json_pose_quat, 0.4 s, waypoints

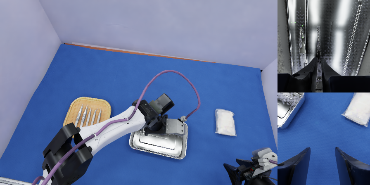R 237 -316 142, 74 40 -54, 47 -88 0, 44. L 330 -43 26, -1 -40 -92, -100 -3 3, 7. Camera 143 -1 749, 45 7 -89, 17 -99 0
{"right": {"position": [0.237, -0.316, 0.142], "rotation": [0.117, -0.852, -0.210, -0.466], "gripper": 0.044}, "left": {"position": [0.330, -0.043, 0.026], "rotation": [0.151, 0.705, -0.679, 0.137], "gripper": 0.007}}

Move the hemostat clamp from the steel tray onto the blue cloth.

{"right": {"position": [0.236, -0.315, 0.143], "rotation": [0.116, -0.851, -0.212, -0.467], "gripper": 0.043}, "left": {"position": [0.312, -0.056, 0.116], "rotation": [0.151, 0.702, -0.681, 0.144], "gripper": 0.000}}
